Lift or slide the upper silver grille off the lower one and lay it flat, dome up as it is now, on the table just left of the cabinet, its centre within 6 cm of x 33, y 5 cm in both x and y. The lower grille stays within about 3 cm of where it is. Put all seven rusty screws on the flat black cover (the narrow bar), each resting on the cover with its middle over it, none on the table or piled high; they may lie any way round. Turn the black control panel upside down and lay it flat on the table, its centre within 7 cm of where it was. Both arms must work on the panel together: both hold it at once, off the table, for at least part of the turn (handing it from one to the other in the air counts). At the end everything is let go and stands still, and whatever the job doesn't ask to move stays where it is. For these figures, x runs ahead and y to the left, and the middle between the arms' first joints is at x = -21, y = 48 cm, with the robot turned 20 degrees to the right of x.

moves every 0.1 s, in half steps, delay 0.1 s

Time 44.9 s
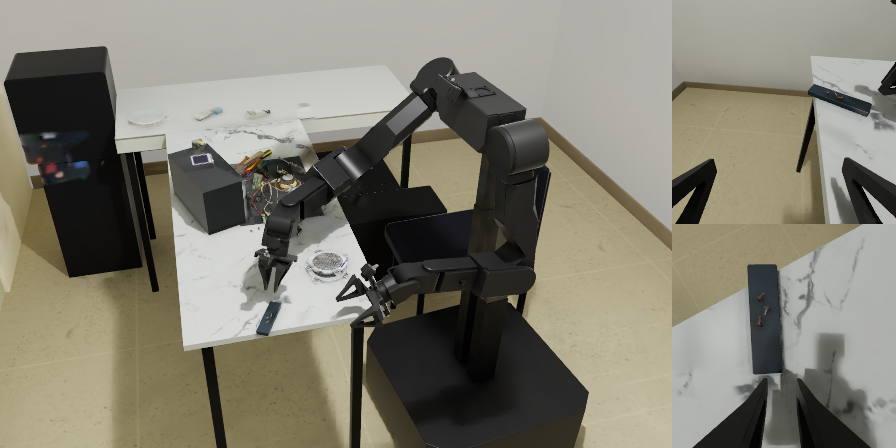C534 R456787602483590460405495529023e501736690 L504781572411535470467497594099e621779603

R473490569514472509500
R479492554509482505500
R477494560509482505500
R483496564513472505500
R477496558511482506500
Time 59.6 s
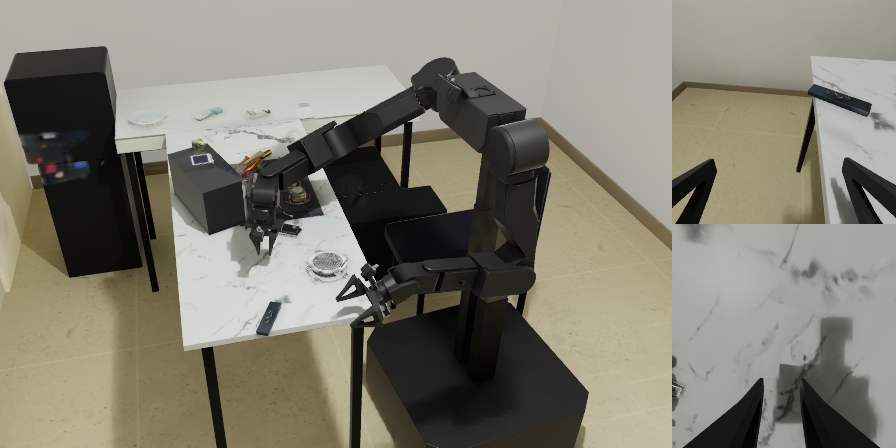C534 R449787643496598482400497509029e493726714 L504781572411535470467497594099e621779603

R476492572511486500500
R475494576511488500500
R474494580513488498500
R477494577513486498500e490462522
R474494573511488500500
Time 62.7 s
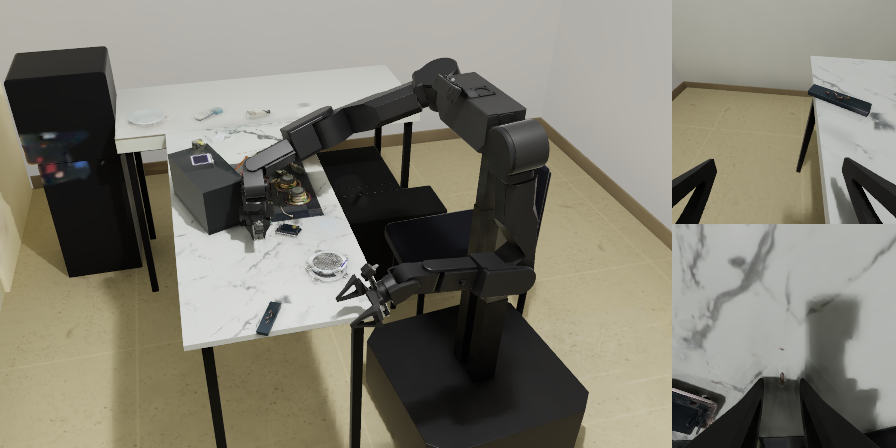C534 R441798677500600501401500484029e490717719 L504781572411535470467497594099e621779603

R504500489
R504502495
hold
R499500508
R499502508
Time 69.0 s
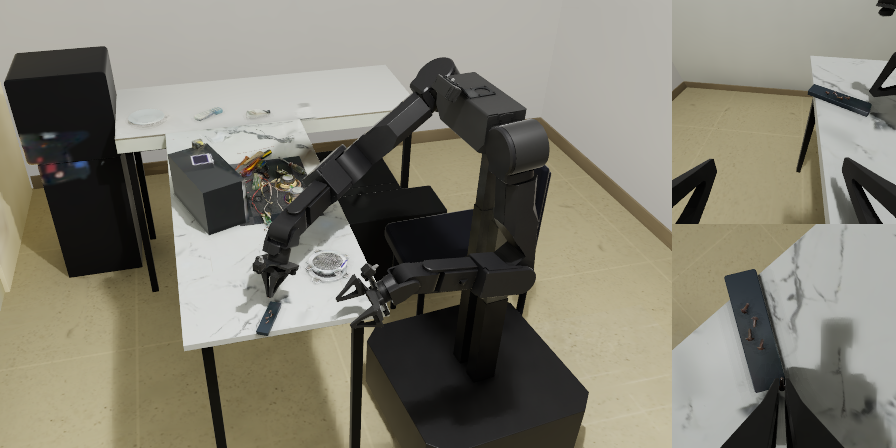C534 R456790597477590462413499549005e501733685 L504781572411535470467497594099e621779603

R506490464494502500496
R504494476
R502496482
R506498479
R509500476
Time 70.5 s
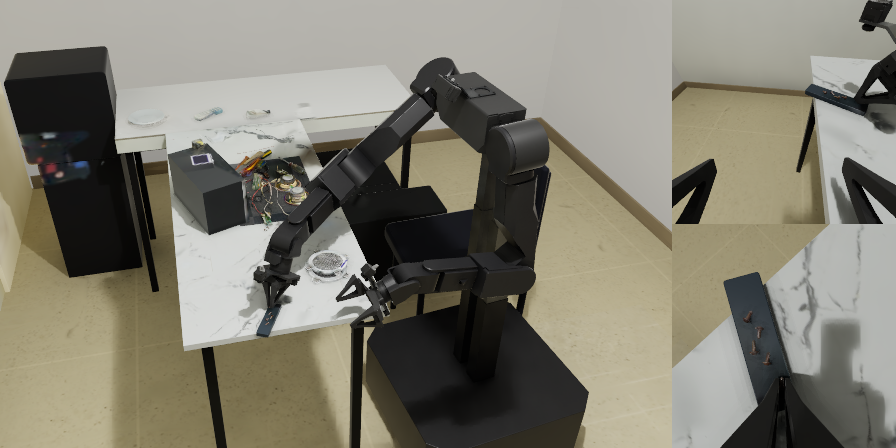C534 R457795593476588460414500551005e503734680 L504781572411535470467497594099e621779603

R501492490
R498492495
R496492499
R496492499
R497492497
R497492497
R499494497
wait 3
R501492498
R501488498
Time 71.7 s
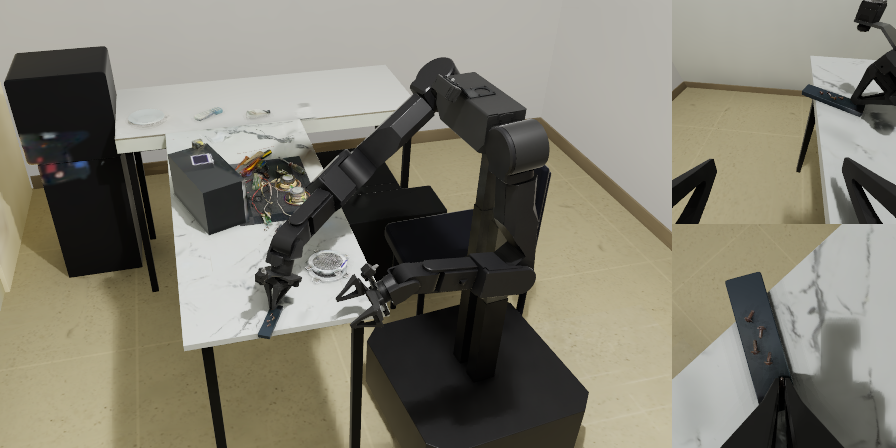C534 R458795592477589460414501551005e504734679 L504781572411535470467497594099e621779603

R503488492
R502490488
R503492486
R504494482
R502496484
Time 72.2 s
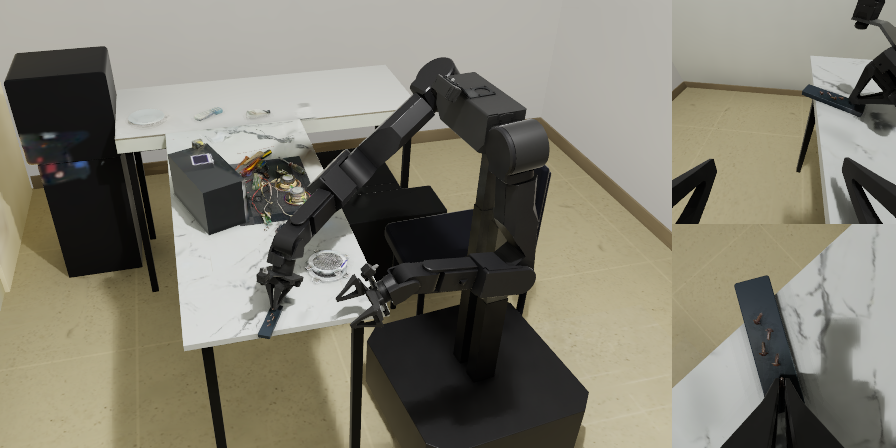C534 R459794590478589460414501550005e504734678 L504781572411535470467497594099e621779603

R496498492
R492500497
R492498499
R494496500
R494496500
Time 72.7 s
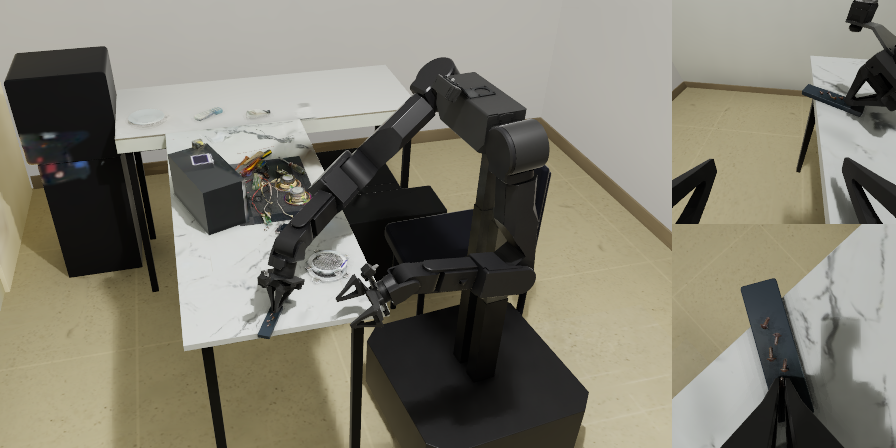C534 R460795589478589460414501551005e505733676 L504781572411535470467497594099e621779603

R494496498
R494496500
R494496500
R496496501
R496496499
R499496497
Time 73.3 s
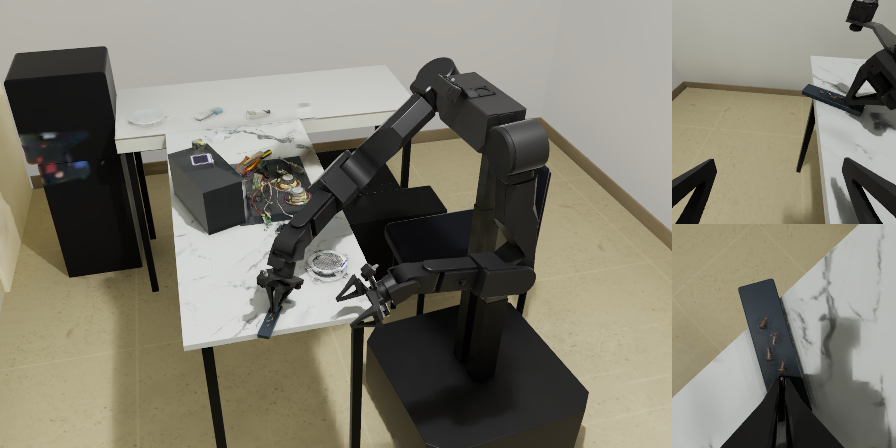C534 R459795589477589460414501551005e505733676 L504781572411535470467497594099e621779603

hold
hold
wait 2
R503500499500500500520
R503500499500500500520
R503500499500500500516
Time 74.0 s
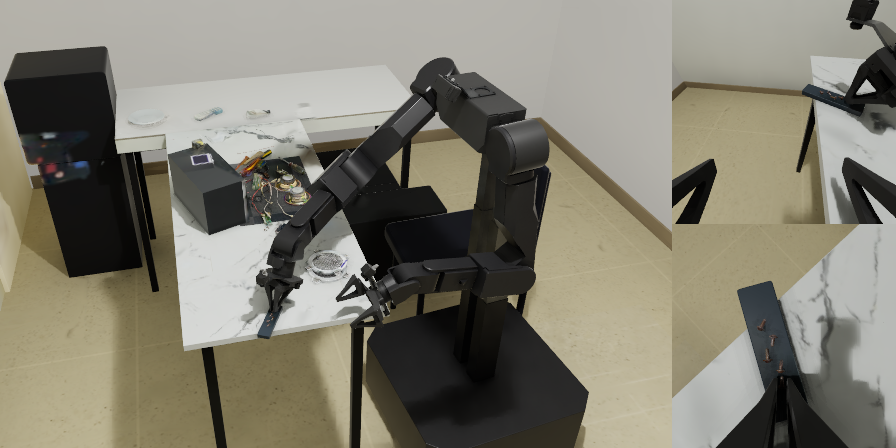C534 R459794589477589460414501551015e504733676 L504781572411535470467497594099e621779603

hold
hold
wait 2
R500478506
R500452513
R493450538503500499500
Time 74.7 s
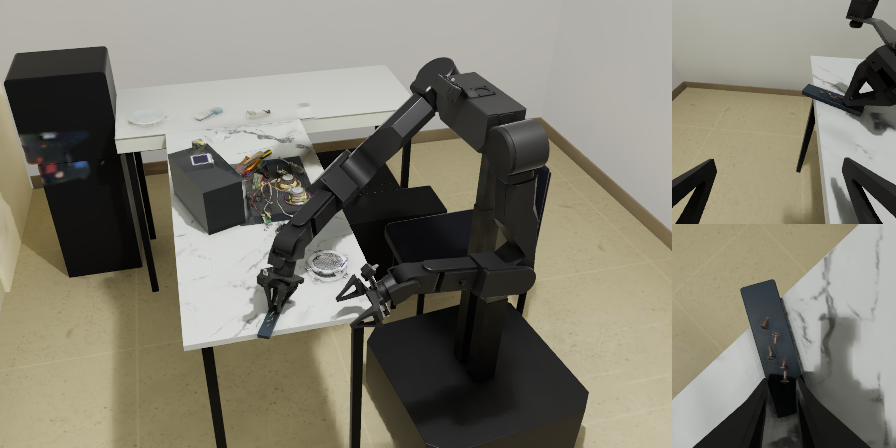C534 R460792589478589461414501551023e504733677 L504781572411535470467497594099e621779603

R475468576505504498500
R466484594506508496500
R471492594505508493500
R489502585504506489500
R496512583505506487500
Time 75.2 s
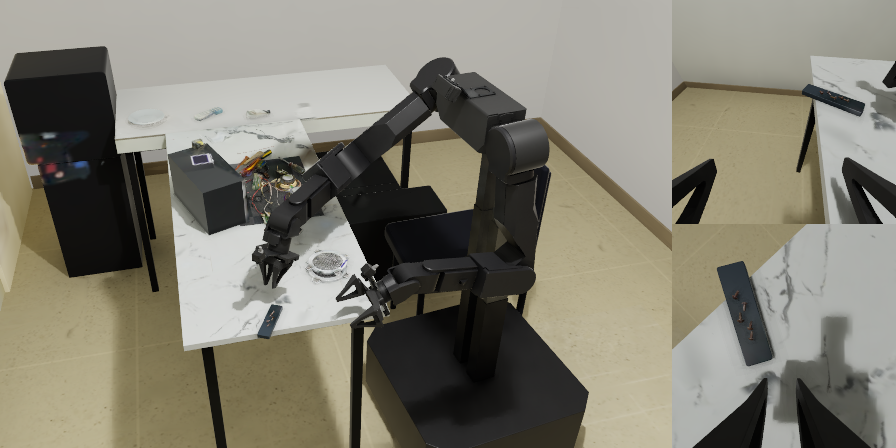C534 R456783603478592467414497551023e500733690 L504781572411535470467497594099e621779603

R489514590506506489500
R485512595506506489500
R488508593506508489500
R488510591506508489500
R492510588506506489500
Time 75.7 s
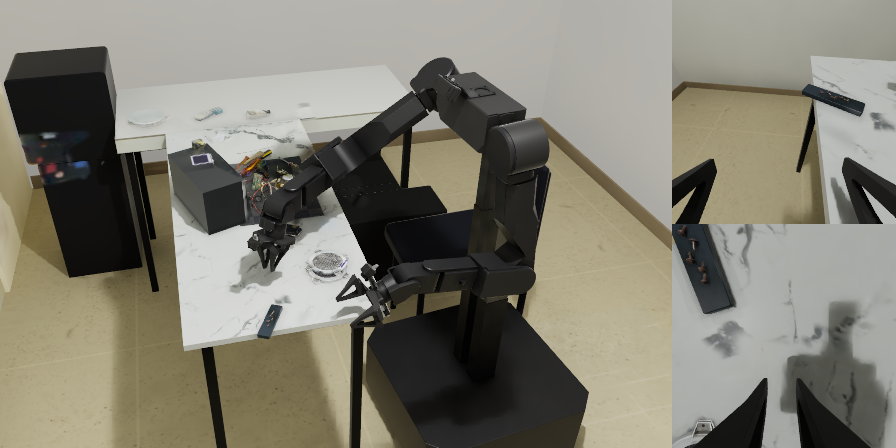C534 R454784621482595475416498554023e498735704 L504781572411535470467497594099e621779603

R490510592506506489500
R490510594506506489500
R489510596508508490500e493482572
R490510594506508489500e492476569
R486508599511504493500
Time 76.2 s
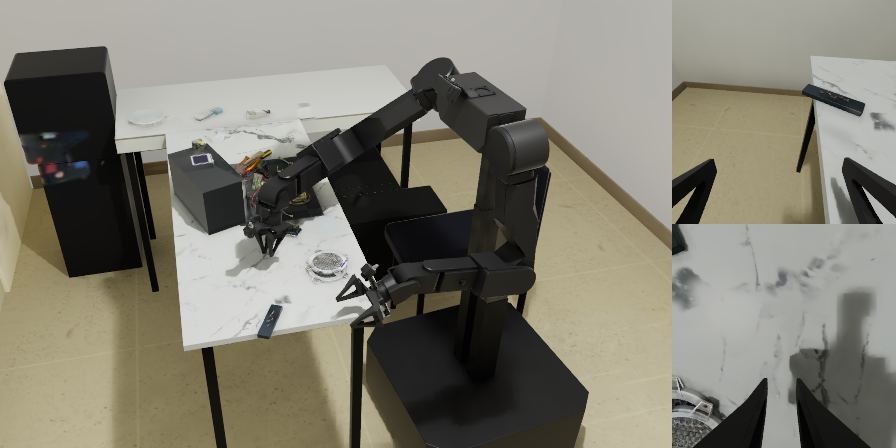C534 R452786641489598482418501557023e497733718 L504781572411535470467497594099e621779603

R481496593508504494500
R484494586508504494500
R486494586507506492500
R485496590507506492500e494460559
R483494594508506494500e494452559
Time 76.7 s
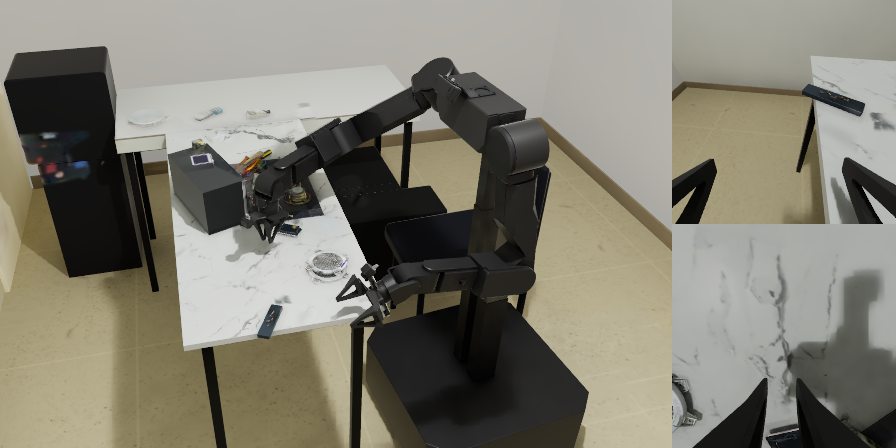C534 R450787658494599489419502559023e497730729 L504781572411535470467497594099e621779603

R479494601512506496500
R484496592509506493500
R487502589509506493500
R487516583506508494500e499466538
R488528576506508494500e498468529
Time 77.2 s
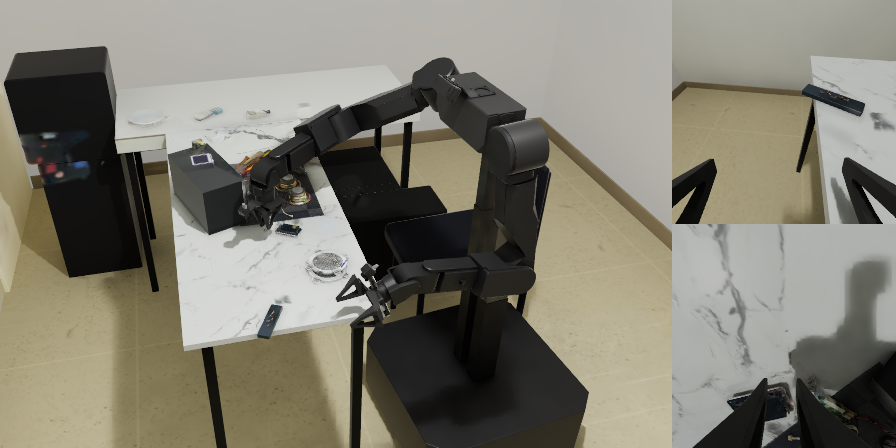C534 R448786675498600496420501559023e496724738 L504781572411535470467497594099e621779603

R487532572510506495500
R490524552504508495500
R495524537501508496500
R498528529501506496500e497488503
R501524526501504496500e495484502
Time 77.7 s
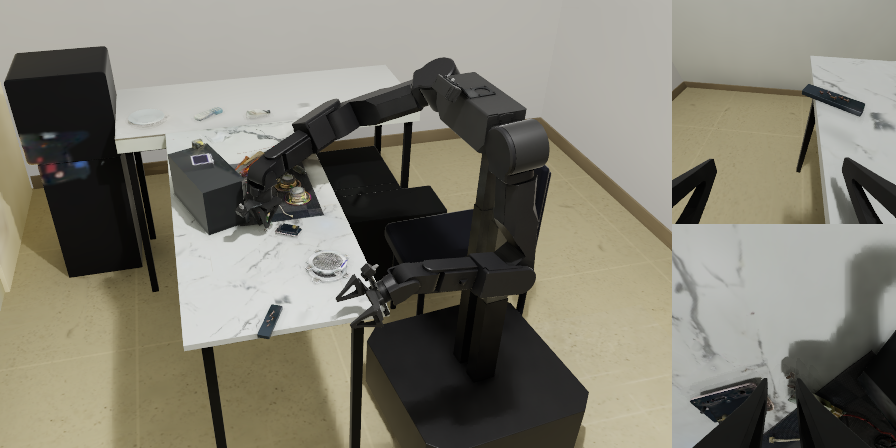C534 R446792683499600499421500561023e496721740 L504781572411535470467497594099e621779603

R499518527505504498500
R491504520500506500500
R493508519
R496514518
R498518516
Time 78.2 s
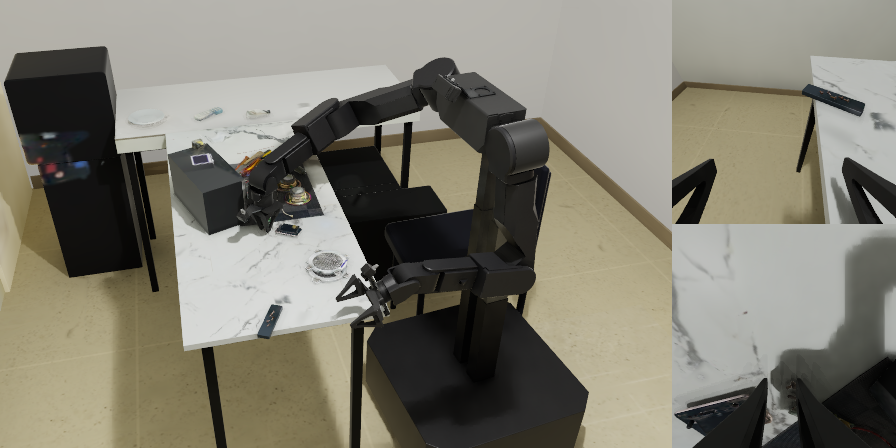C534 R446796684499600500421499561023e495720739 L504781572411535470467497594099e621779603

R500520517e497492497
R504516512e496490499
R502506511
R503506510
R503506510
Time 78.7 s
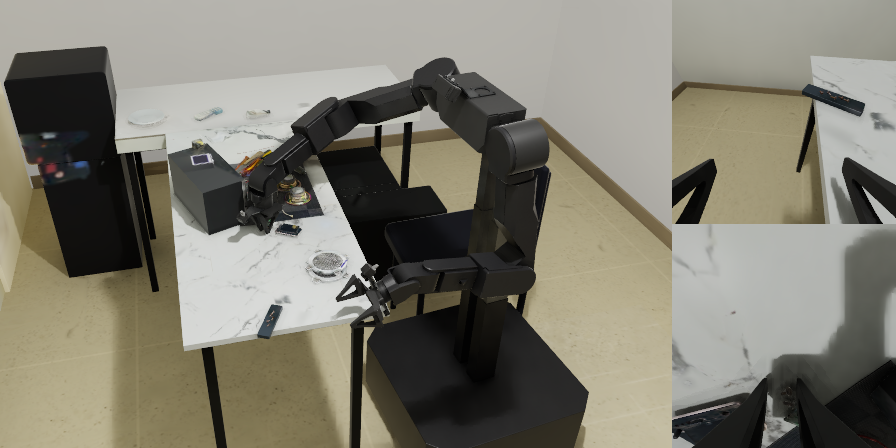C534 R445798685499600501421499561023e495719738 L504781572411535470467497594099e621779603

R503506510
R503506510
R503506510
R503504510
R502504507
R502502505
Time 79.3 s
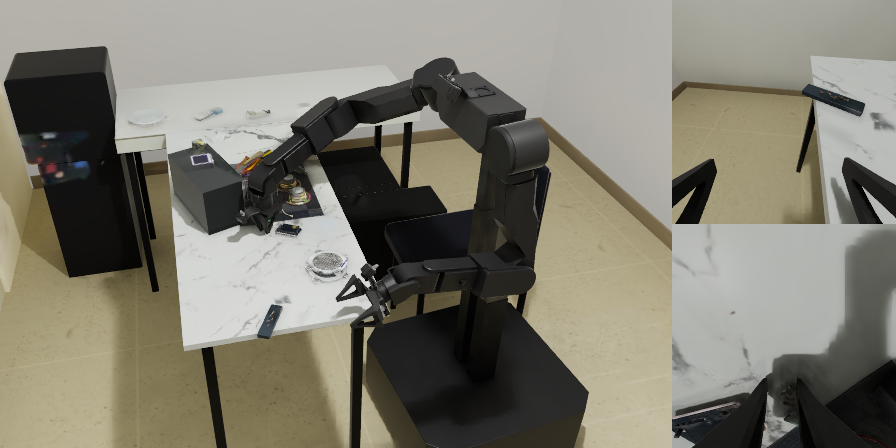C534 R445798685500600500421500561023e494719738 L504781572411535470467497594099e621779603

R501502504
R501500504
R501500504
R501500504
R501500504
hold
R501500504
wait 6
R500500500500500500477
R498500499500500500477
R499500496500500500489
R500500494500500500494
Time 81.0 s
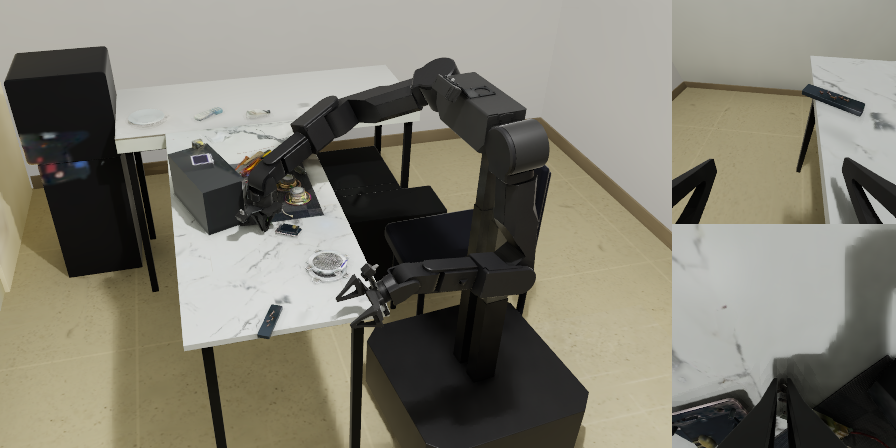C534 R445798686500600500422500562007e495718739 L504781572411535470467497594099e621779603

R501500492500500500494
R501500492498498499494
R501474490
R499448491
R504426453492498506494
R497410425488496510494
R500426404483492511494
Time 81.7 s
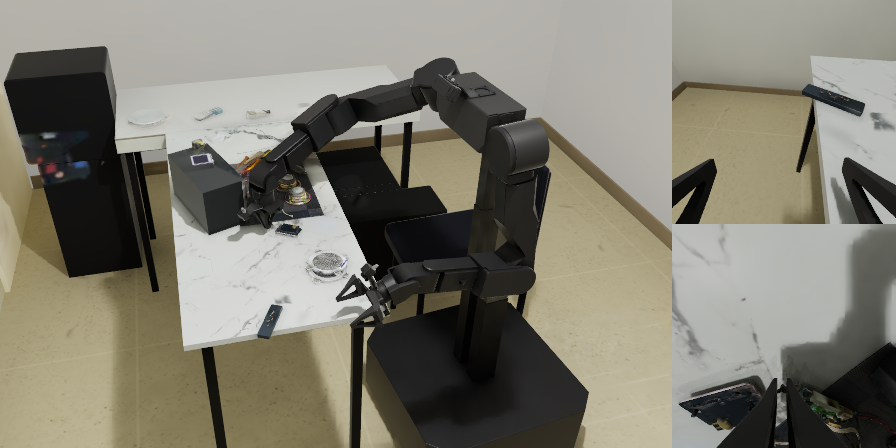C534 R447791683500600501422499563007e494717739 L504781572411535470467497594099e621779603

R503454401483494511494
R514478395485492507494e485494454
R513484422490490505494e486488463
R510482431494492506494
R505482425490496509494
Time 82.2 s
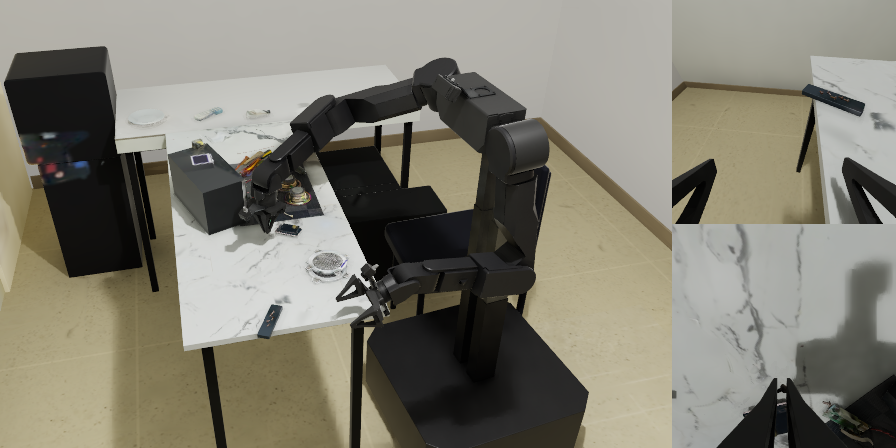C534 R449786668495600493421501561007e492715734 L504781572411535470467497594099e621779603

R514482403488490509494
R515484423492490506494
R509482429491492507494
R502482429490494509494
R506482411490494511494
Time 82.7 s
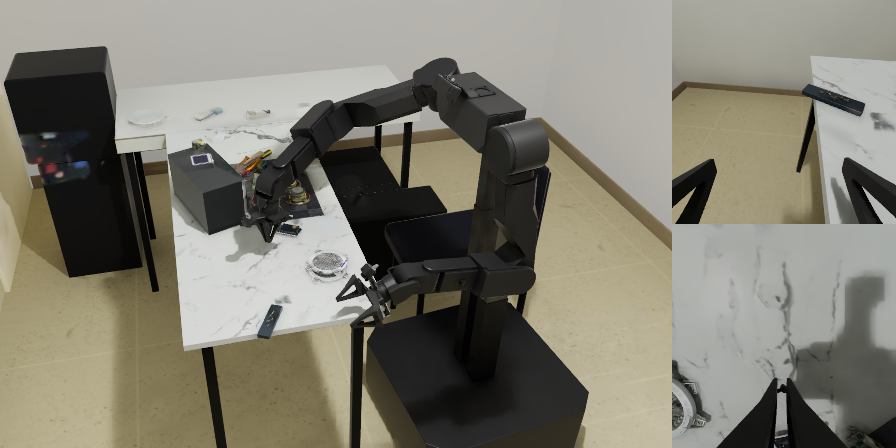C534 R451786654493599486420502560007e491717726 L504781572411535470467497594099e621779603

R509484427493492508494
R507484434493494508494
R498484435492498510494
R502484418490496509494
R507484428493494508494
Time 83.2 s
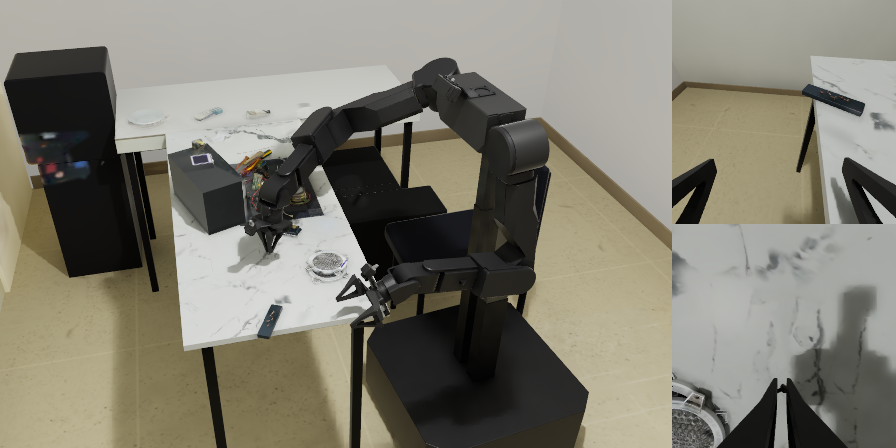C534 R453785639488597480418502557007e490718718 L504781572411535470467497594099e621779603

R505482434493494508494
R496482433490498509494
R499482419490498511494
R505480432493494508494
R507480432493494508494
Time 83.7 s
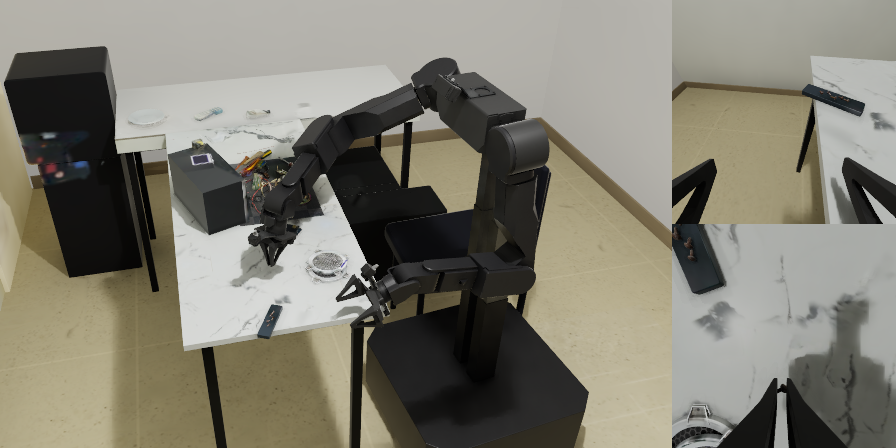C534 R456785624485595474416502555007e491720707 L504781572411535470467497594099e621779603

R495480432490498509494
R501478415490496511494
R505476432493496508494
R505476434493496508494
R492478433490498511494
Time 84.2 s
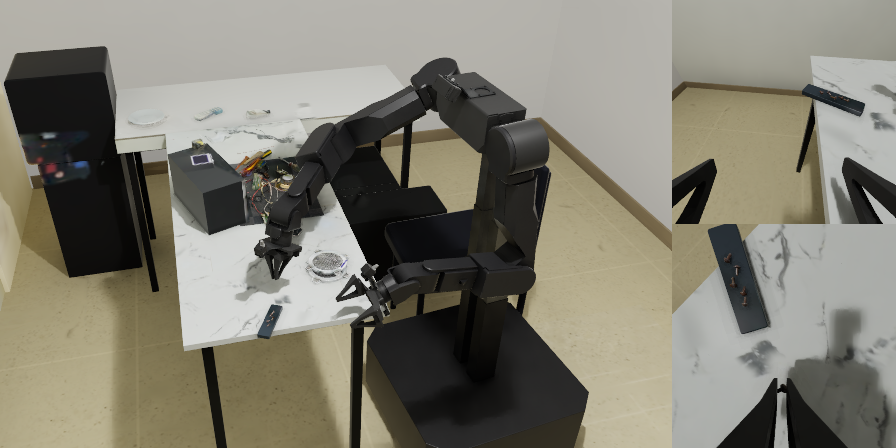C534 R459784609483593468415502552007e492721696 L504781572411535470467497594099e621779603

R497480418490498511494
R504478436493496508494
R502494446493496508494
R490510458495500509494
R493522461498500506494
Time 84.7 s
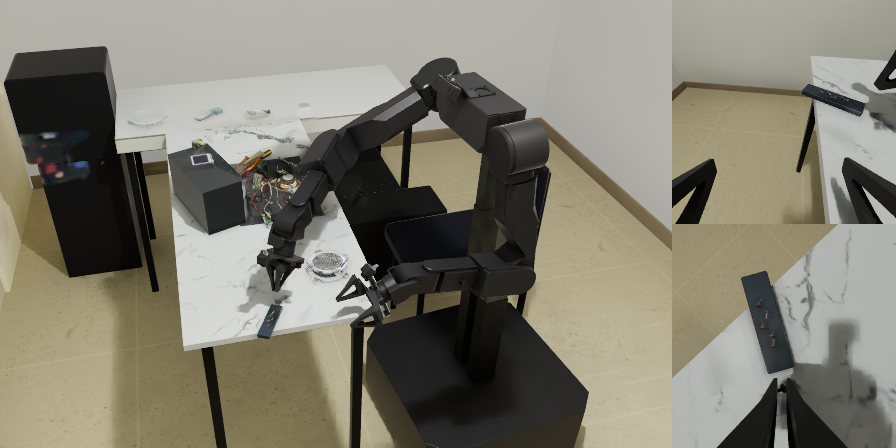C534 R459784597479590461414502551007e495721686 L504781572411535470467497594099e621779603

R506516460498498506494
R507516475e516514474
R505524491
R505526498
R505516493
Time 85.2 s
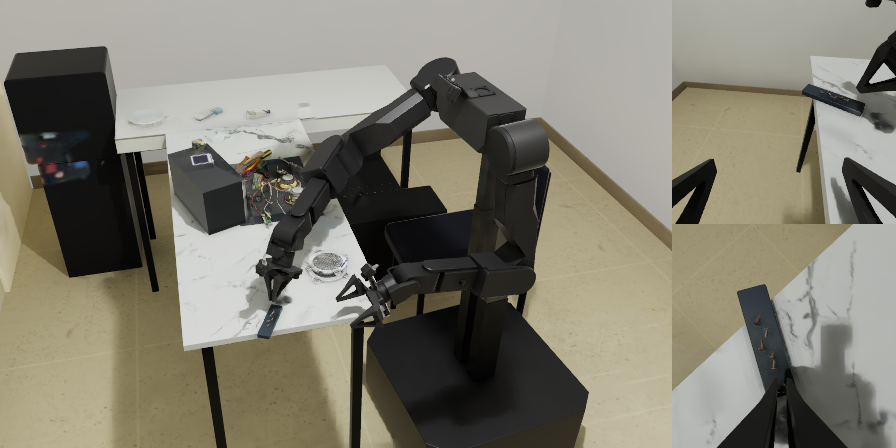C534 R458789593476589461414499552007e498723680 L504781572411535470467497594099e621779603

R505508487
R510508484
R509512486
R510516489
R508516490
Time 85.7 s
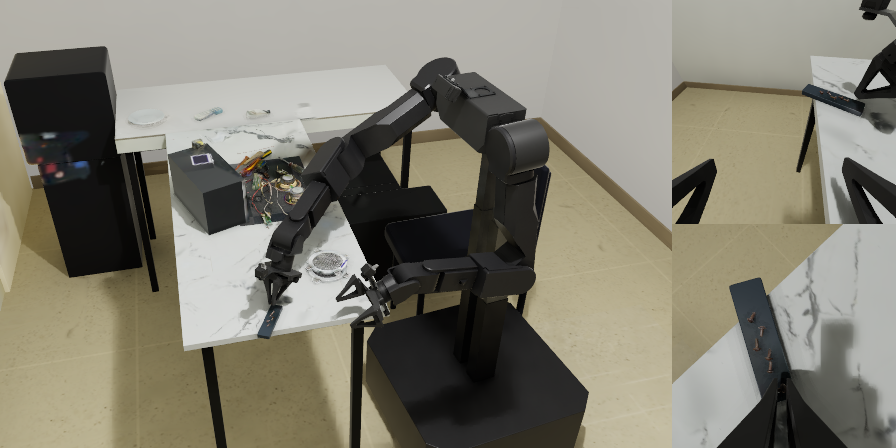C534 R458792592476589461415500552007e499724679 L504781572411535470467497594099e621779603

R510510491
R510504491
R508500488
R508500488
R508500488
R510500489
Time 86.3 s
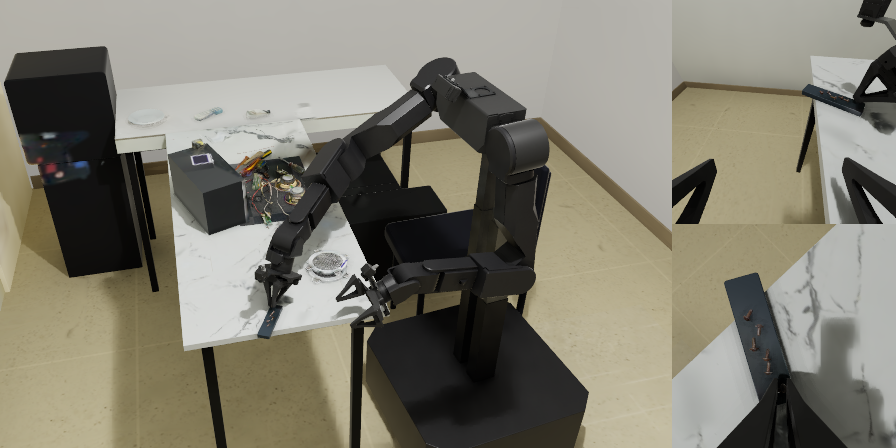C534 R457794593475589461415499552007e499724678 L504781572411535470467497594099e621779603

R510500489
R506500494
R501498496
hold
hold
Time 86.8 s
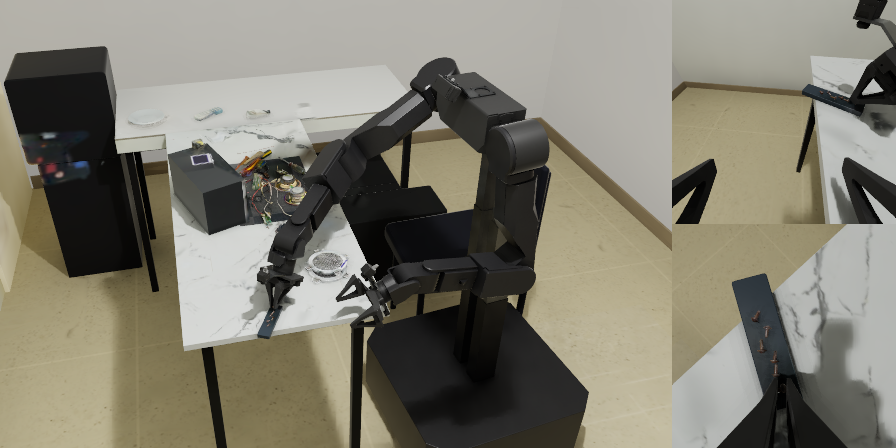C534 R459794592475589461414499551007e500725678 L504781572411535470467497594099e621779603

hold
hold
R501500498498498499516
R501500498498498499516
R499500502501502498513
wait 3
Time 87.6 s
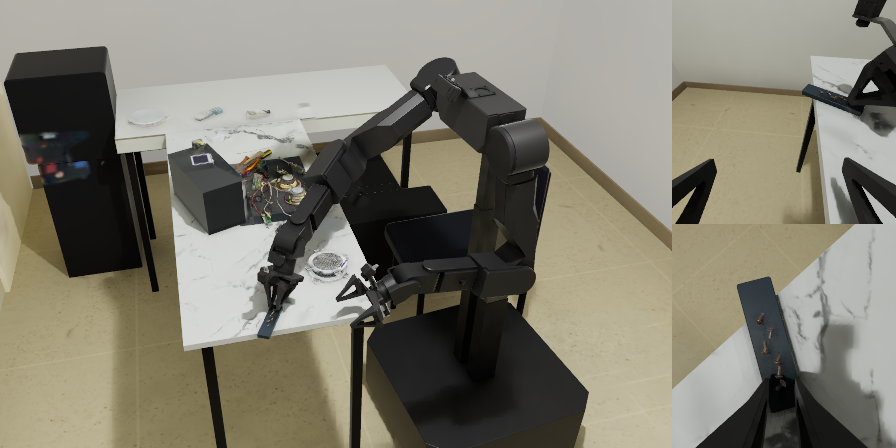C534 R459794591476588460414500550021e499725678 L504781572411535470467497594099e621779603

hold
R497476508500498500500
R498452512502498501500
R491444537504492501500
R476454568508488503500
R461458586509490503500
R465470587511490504500
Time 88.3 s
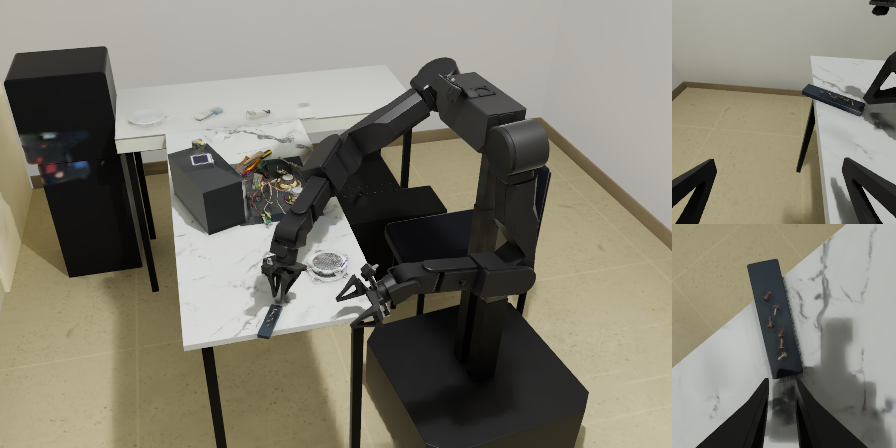C534 R461789598481591464411499545021e496724686 L504781572411535470467497594099e621779603

R480478580512486502500
R487486578512484502500
R480488584512486502500
R477488589515486501500
R475486589515488501500e489484566
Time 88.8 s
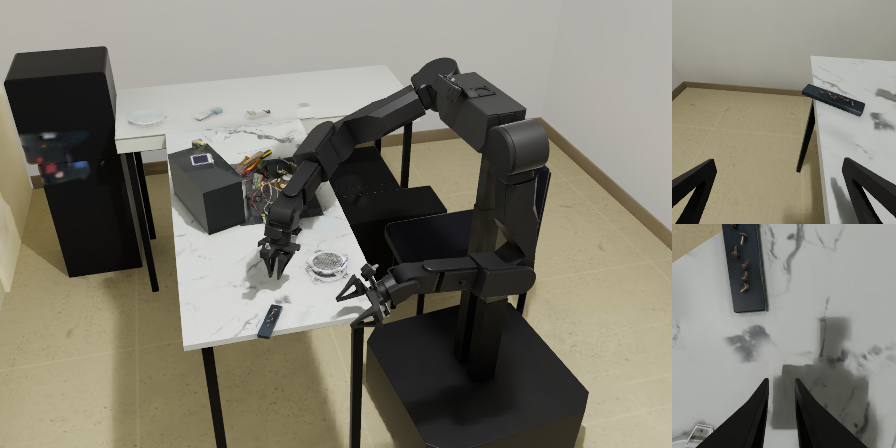C534 R458787616485595471406495533021e492721701 L504781572411535470467497594099e621779603

R477486587512488502500e492484565
R476486585509488503500
R478490592514488503500
R475490593516488504500
R477486589516486504500
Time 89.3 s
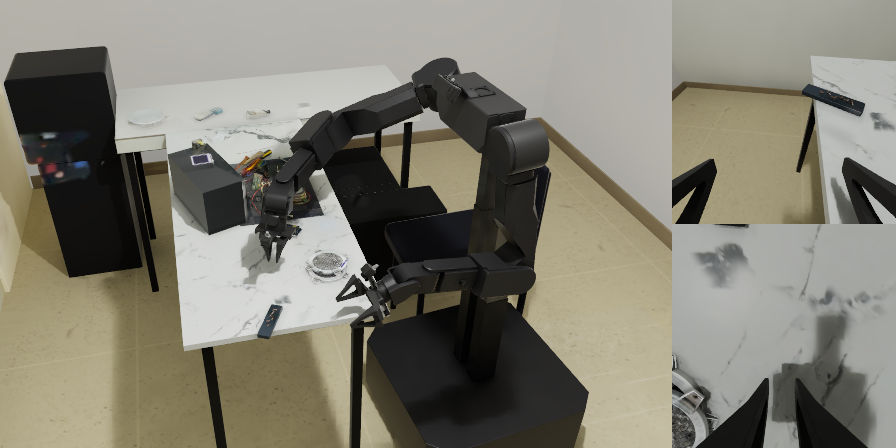C534 R456787634490597480402494521021e490718713 L504781572411535470467497594099e621779603

R477486589514488503500
R478486592514488503500
R479488594516488504500
R478488592516488504500
R478488590516488504500e503478550
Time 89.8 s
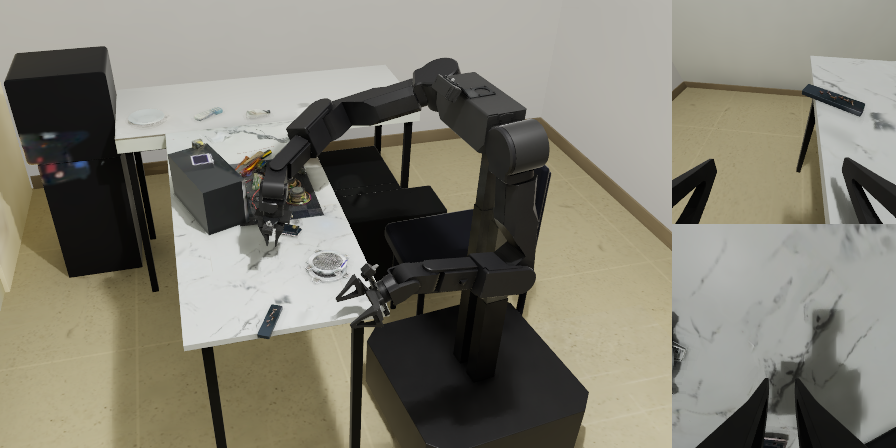C534 R454786652493599489400493507021e489713724 L504781572411535470467497594099e621779603

R477488594516488504500e503478550
R478488592514490503500
R475488593515490505500
R473486594515488505500
R476488596516488504500
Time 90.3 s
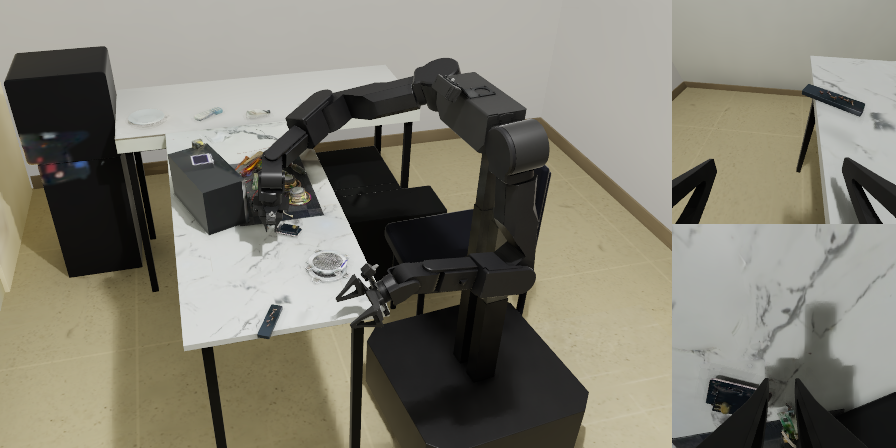C534 R452786670494600499400494493021e490710732 L504781572411535470467497594099e621779603

R479490569511496504500
R478500560509498505500
R482508557509494503500
R483512566512498502500
R481510565511500504500
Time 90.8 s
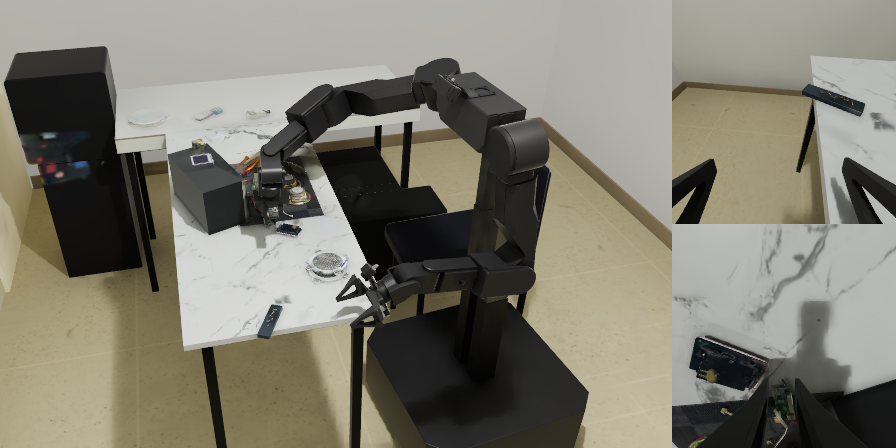C534 R450787681493600504402494484021e491707736 L504781572411535470467497594099e621779603

R484508556509500503500
R489504543508500503500
R490506533506502502500
R492512529
R492516529506502502500
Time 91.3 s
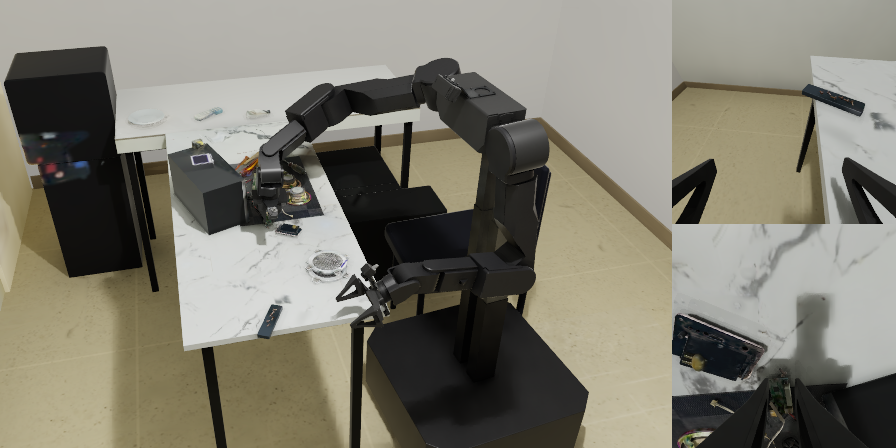C534 R449789685492599507402493482021e491707737 L504781572411535470467497594099e621779603

R493516525
R498520523
R501522522
R504518518
R503512514
